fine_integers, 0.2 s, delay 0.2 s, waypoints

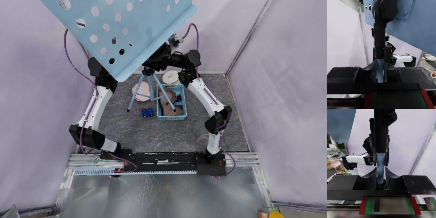R 299 104 533, -17 93 33, 99 17 4, 28. L 300 92 574, 23 -88 42, -97 -25 0, 19. Camera -192 12 971, 50 0 -87, 4 -100 2
29884,10364,53282,-8320,-10400,-12302,2832,29950,9178,57442,10225,-7929,15981,1895

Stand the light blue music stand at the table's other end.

30137,10919,52815,-8557,-10285,-11947,2830,30327,9240,57356,10277,-7728,16087,0
